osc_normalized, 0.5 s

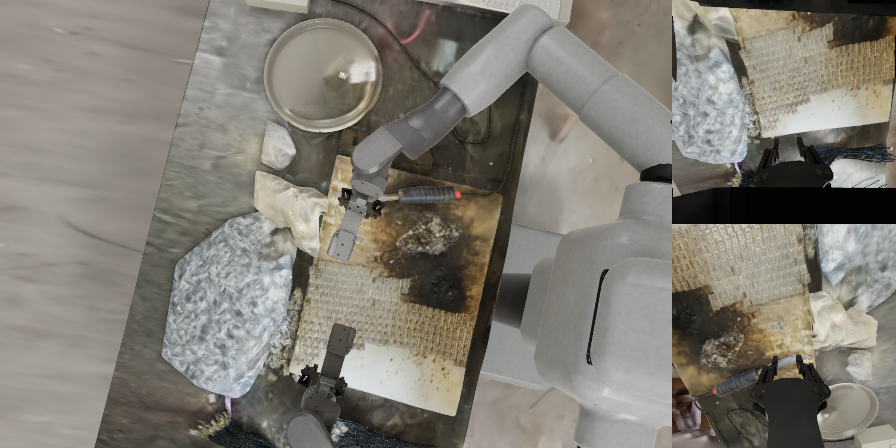R 418 -87 75, 2 18 -98, 99 -10 0, 34. L 405 239 103, -1 -17 -98, -100 7 -1, 32. Camera 432 45 1312, 2 -8 -100, -97 -25 0

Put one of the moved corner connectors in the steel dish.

[-0.075, 0.230, -0.236, -0.008, -0.004, 0.032, -0.07, -0.004, 0.043, 0.008, 0.001, 0.001, -0.001, 0.09]
